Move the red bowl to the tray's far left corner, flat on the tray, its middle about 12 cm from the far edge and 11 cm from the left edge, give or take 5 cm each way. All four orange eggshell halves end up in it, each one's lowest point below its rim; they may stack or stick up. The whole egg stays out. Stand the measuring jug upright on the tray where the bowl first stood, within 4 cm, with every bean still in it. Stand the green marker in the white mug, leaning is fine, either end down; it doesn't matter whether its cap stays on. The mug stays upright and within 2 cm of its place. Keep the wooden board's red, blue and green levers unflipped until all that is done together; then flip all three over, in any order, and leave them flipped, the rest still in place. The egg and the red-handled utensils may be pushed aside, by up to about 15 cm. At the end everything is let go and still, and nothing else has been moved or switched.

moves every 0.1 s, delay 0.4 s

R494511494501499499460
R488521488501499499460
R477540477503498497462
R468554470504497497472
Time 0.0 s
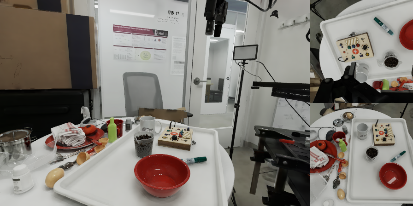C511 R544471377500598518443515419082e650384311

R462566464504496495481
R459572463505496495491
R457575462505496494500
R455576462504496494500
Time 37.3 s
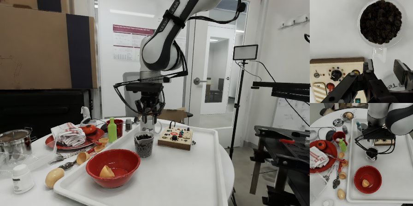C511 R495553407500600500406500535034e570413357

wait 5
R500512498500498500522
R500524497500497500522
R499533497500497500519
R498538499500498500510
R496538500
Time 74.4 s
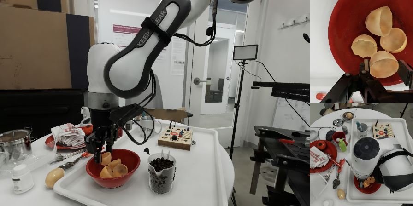C511 R459568360496600500465499406044e555432350

hold
hold
hold
hold
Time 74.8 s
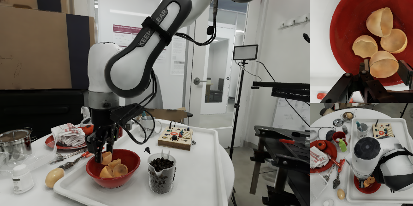C511 R460568361496600501465500406044e556432350

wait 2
R499500500500500500514
R499500500500500500508
R500490500500500500508
R500479500
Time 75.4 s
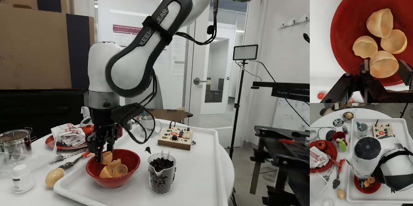C511 R460567361497600501465500406044e556431349

R508473507
R517471513
R536475528
R550480542499499497500
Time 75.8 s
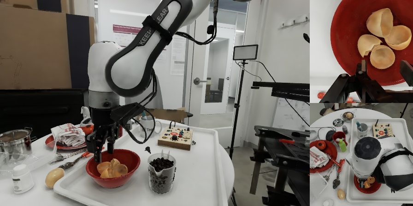C511 R460567361496600501465500406052e556431350

R563486554498497497500
R568489560498496498500
R570491560498496499500
R570492558498495500500
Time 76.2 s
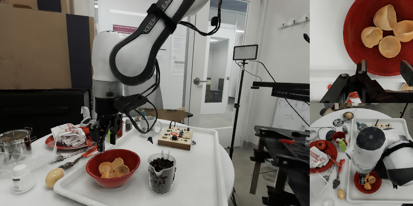C511 R461560364495600502464500407052e559426350

R569492556498495500500
R568491556498495500500
R566491556498495500500
R565491556498496500500
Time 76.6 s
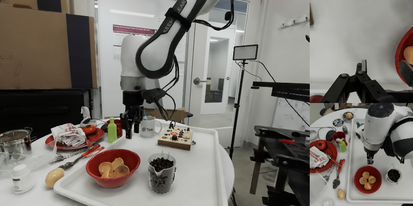C511 R479557383499600502465502407052e567417358

R561493554498496501500
R556494551498496501500
R544497540498496501500
R533500531498496502500
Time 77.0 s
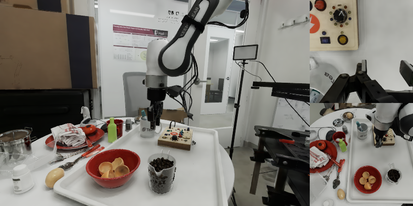C511 R501556403500600502467502406052e578411366

R517505516498497502500
R506509506498497502500
R499508500499498502500
R495507499499498502500
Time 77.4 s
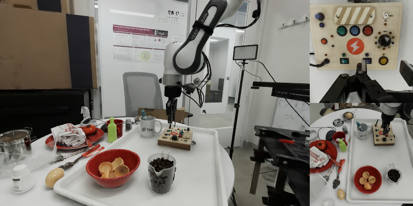C511 R521555422502600501468502405052e587408372

R495506500499498502500
R494505501499498502500
R494505501499498502500
R494505501499498502500
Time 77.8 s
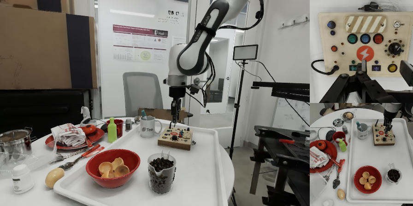C511 R526556424502600501469501405052e589408374

R495505501
R495504501
R496502502
R496501502
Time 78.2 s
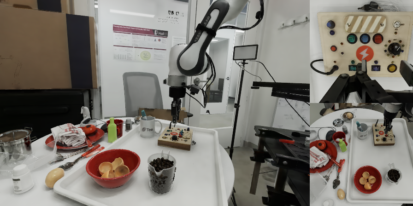C511 R525556424502600501470501405052e589408374

R497500502
R498500501
hold
hold
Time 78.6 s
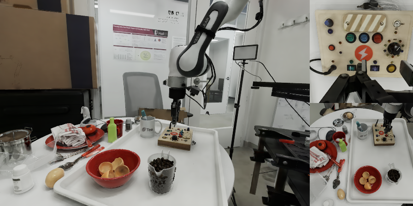C511 R525557424500600500471500404052e589409375

hold
hold
hold
hold
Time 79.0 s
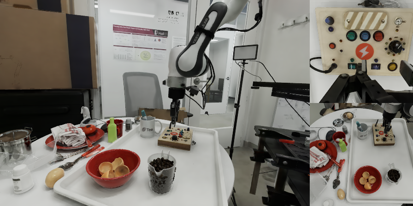C511 R524557425500600500471500404052e589409375

hold
R501500500499500500460
R501500500500500500460
R502512500500500500460
R503524500500500499460
R503531500500500500470
R502534502501500500479
R501532505502500500488
